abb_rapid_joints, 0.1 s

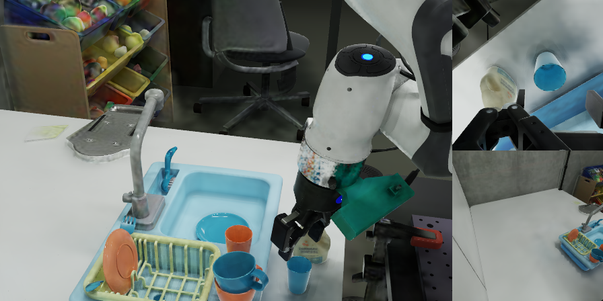R joints 31 40 -48 -161 -48 210 79, 336 -89 96, 16 -13 -98, 61 79 0, 67. Camera 322 537 640, 18 -84 -51, -98 -21 0
MoveAbsJ [31.2,39.6,-48.0,-161.2,-48.3,209.7,78.6], vmax, fine, tool0;
g_MoveTo 67.3;

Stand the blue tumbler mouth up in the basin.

MoveAbsJ [30.5,45.9,-44.9,-159.5,-44.5,213.7,78.5], vmax, fine, tool0;
g_MoveTo 67.9;
